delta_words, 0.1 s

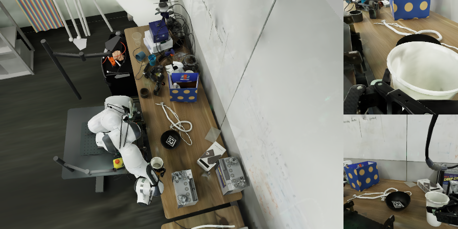R -105 1785 519, 23 37 90, 97 1 -25, 84. Camera 1980, 0 89 46, 100 0 0

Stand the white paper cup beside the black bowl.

R left 10 up 14 away 41 ccw 9 tipright 1 open 1
